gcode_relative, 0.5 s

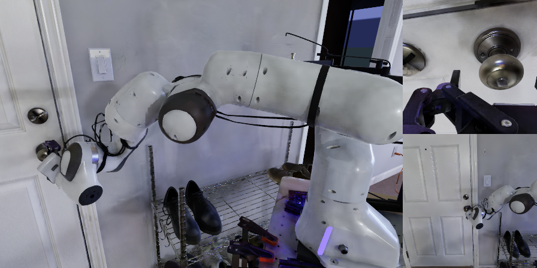R 937 54 109, 96 -25 9, 12 11 -99, 87. Camera 86 527 471, 39 -86 -34, -91 -41 0

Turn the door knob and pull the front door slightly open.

G91 G1 X2.5 Y-1.9 Z0.0 A0.0 B-0.2 C-0.1 S87.6
